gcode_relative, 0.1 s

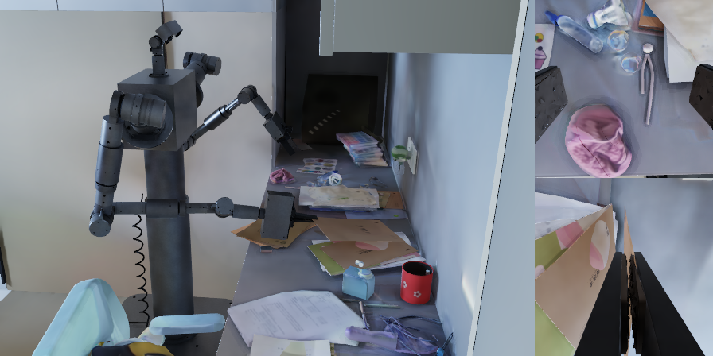R 483 -150 105, 97 21 -15, 14 8 99, 1. L 377 433 163, 59 -1 -81, -2 -100 0, 78. Camera 516 -1836 860, -10 93 -34, 99 11 0

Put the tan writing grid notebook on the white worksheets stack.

T1 G91 G1 X8.0 Y0.3 Z1.3 A0.5 B1.2 C-1.5 S0.0
